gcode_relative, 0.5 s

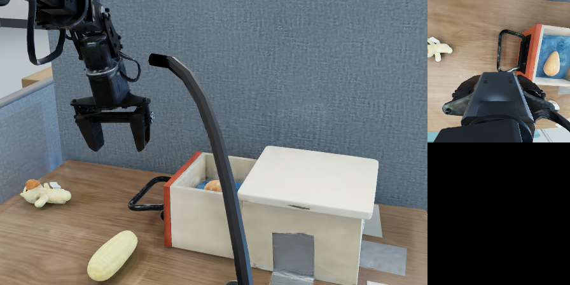R 382 85 135, 17 -7 -98, 10 -99 9, 56. Camera -173 -244 389, 87 32 -38, 34 -94 0

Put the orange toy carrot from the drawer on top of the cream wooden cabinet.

G91 G1 X8.9 Y-53.2 Z7.5 A-0.5 B4.1 C-5.2 S42.9
